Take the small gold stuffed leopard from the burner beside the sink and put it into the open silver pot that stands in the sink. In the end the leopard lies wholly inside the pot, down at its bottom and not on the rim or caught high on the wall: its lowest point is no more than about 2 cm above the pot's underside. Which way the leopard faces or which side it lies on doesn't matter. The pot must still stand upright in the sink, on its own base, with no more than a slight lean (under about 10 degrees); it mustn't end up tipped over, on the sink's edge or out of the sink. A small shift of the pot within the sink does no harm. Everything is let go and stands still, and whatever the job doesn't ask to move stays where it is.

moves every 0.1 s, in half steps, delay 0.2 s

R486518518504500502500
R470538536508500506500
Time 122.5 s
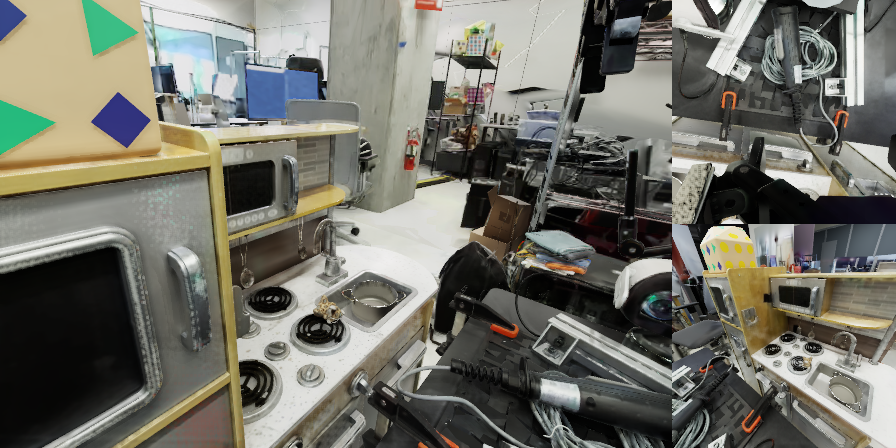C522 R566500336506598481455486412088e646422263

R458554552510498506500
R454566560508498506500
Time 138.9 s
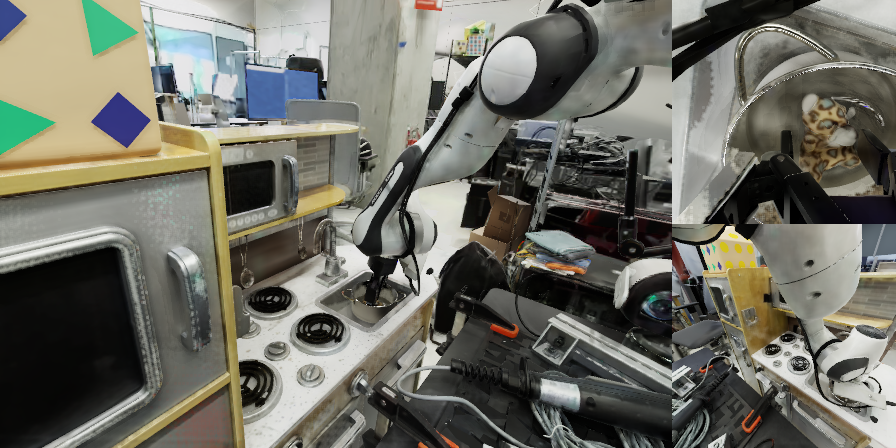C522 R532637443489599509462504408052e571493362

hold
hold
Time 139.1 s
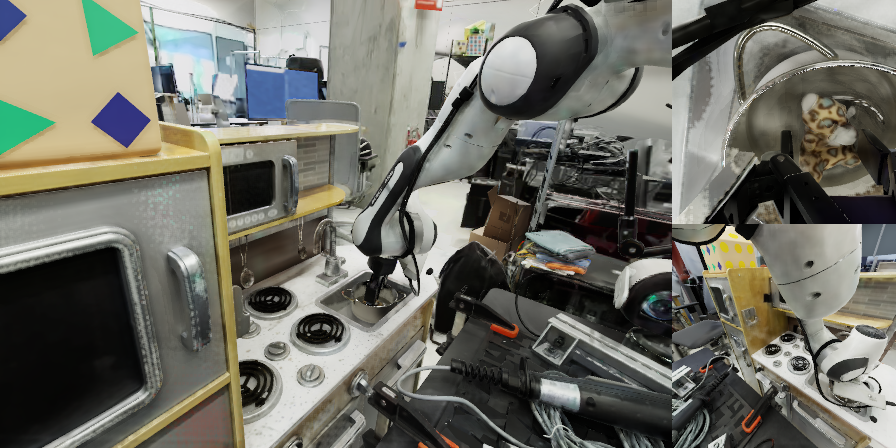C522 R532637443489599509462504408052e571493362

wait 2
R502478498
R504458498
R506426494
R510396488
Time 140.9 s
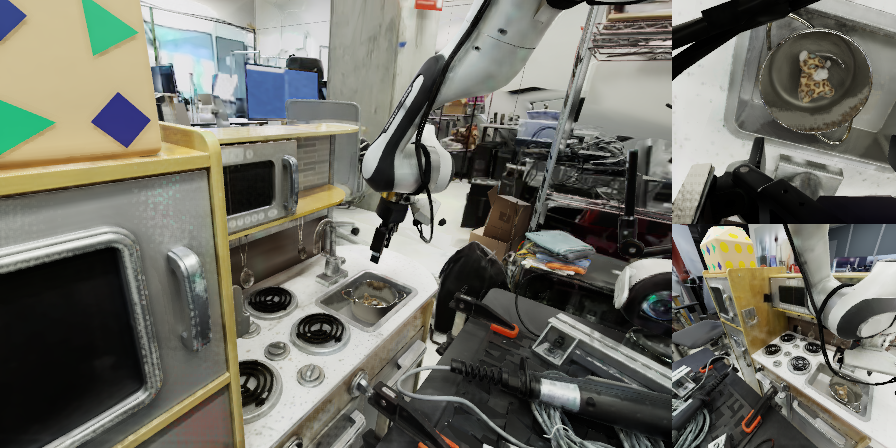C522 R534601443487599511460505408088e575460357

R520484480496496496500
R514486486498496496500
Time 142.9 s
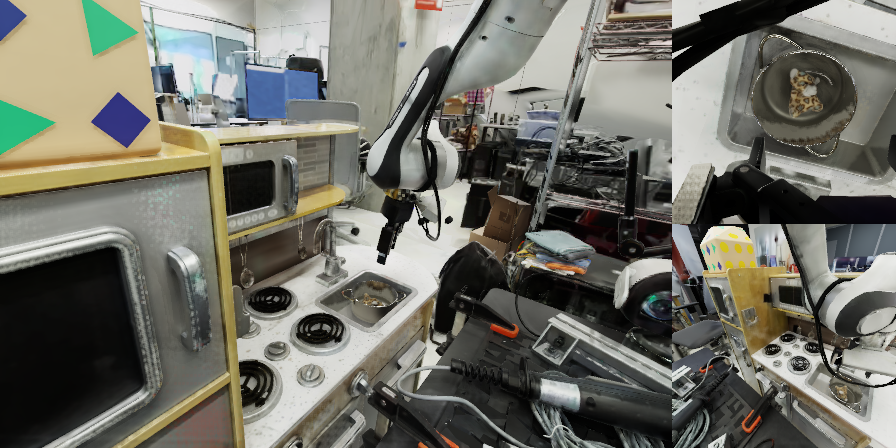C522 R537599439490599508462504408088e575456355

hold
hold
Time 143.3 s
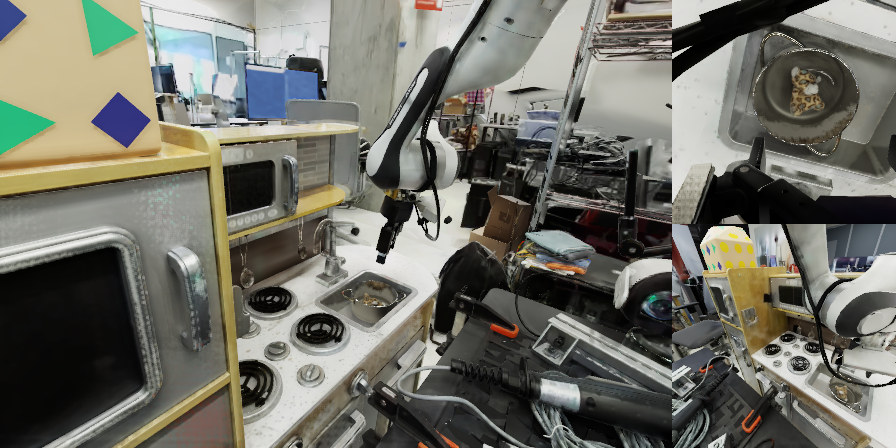C522 R537599439490599509462504408088e575456355

hold
hold
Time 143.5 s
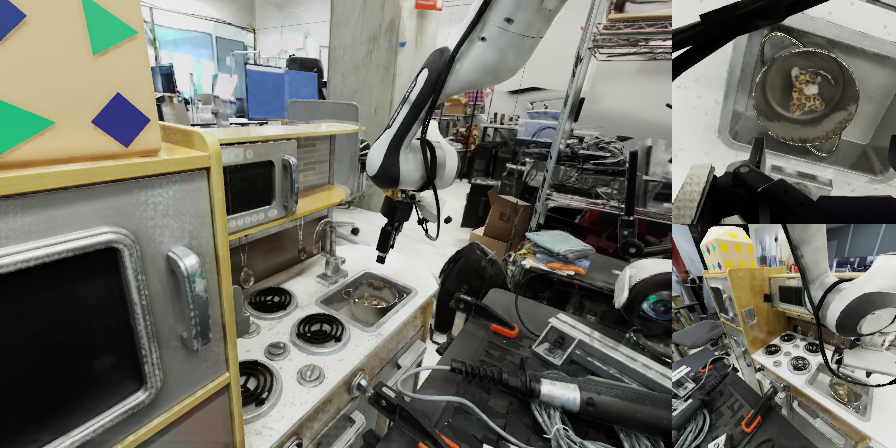C522 R537599439490599509462504408088e575456355

hold
hold
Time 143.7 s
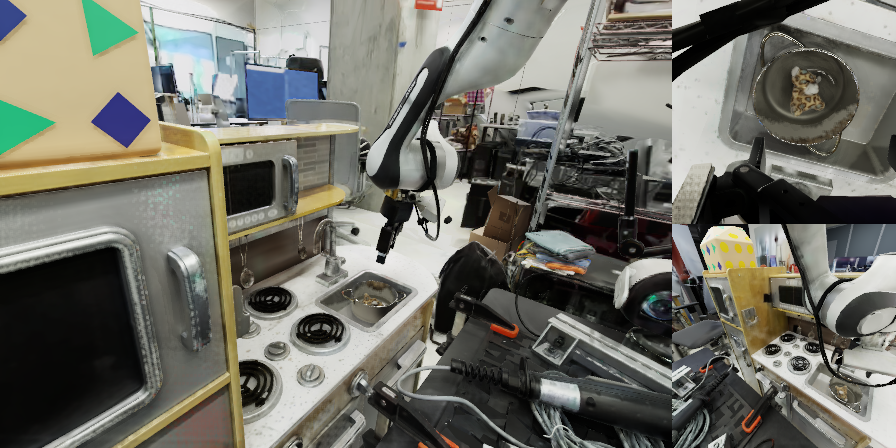C522 R537599439490599509462504408088e575456355

hold
hold
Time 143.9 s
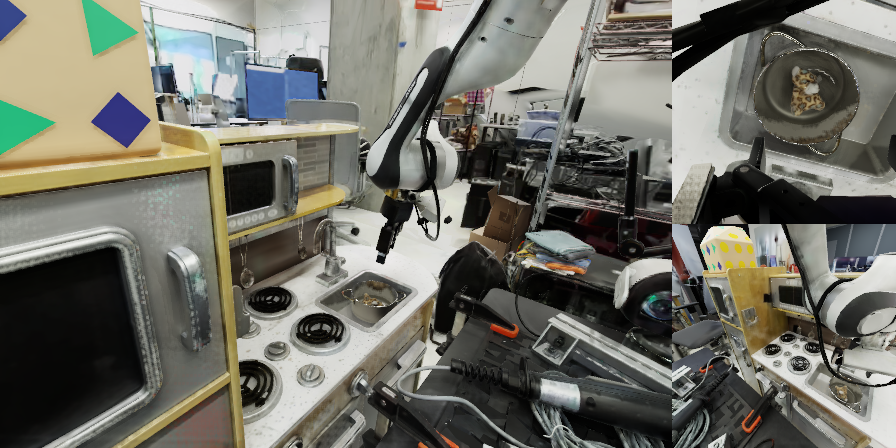C522 R537599439490599509462504408088e575456355

hold
hold
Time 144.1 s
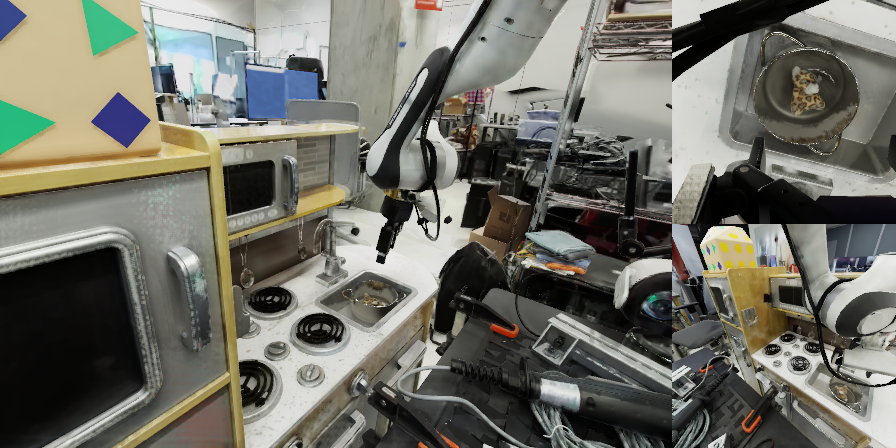C522 R537599439490599509462504408088e575456355

hold
hold
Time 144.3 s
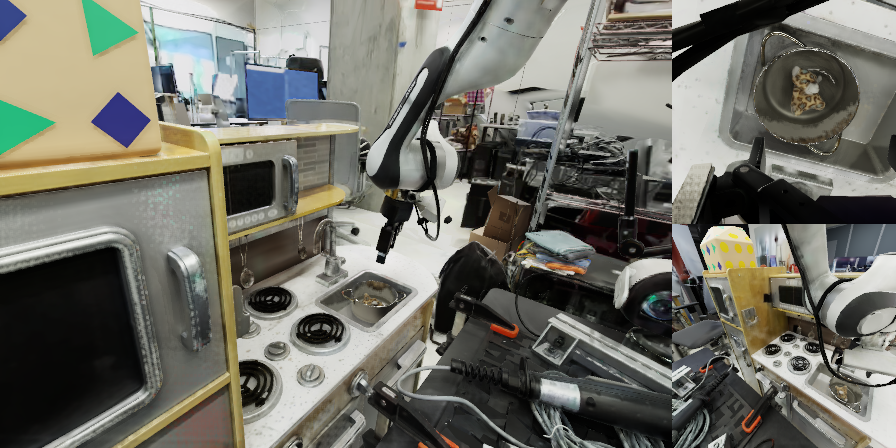C522 R537599439490599509462504408088e575456355

done
